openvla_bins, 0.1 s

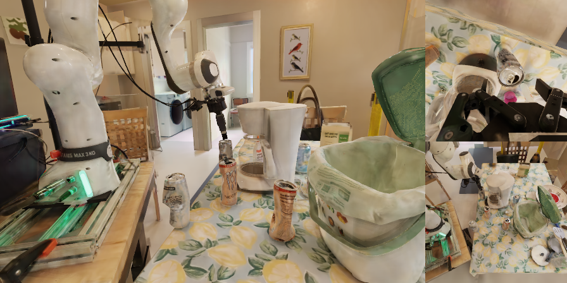R 52 -20 906, 26 94 24, 1 -26 97, 88. Camera 384, -5 -97 -25

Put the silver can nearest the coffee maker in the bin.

128 128 128 128 128 128 255
